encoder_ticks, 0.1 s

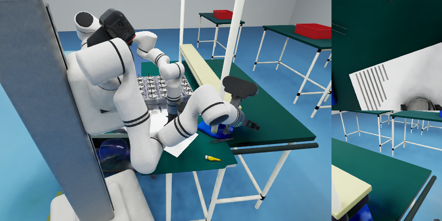R joints 12 115 -44 -115 -130 -93 147, 426 -314 204, 77 24 -58, 30 -95 0, 62. L joints -91 -122 138 56 109 80 -177, 255 -72 21, 0 0 -100, -99 -11 0, 47. Camera -70 -654 629, 36 73 -58, 90 -44 0
2189,3356,1548,745,566,989,3723,62,1015,665,3617,2682,3287,2953,35,47

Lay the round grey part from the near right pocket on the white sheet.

2189,3356,1548,745,566,989,3723,62,1010,667,3639,2678,3267,2936,32,36
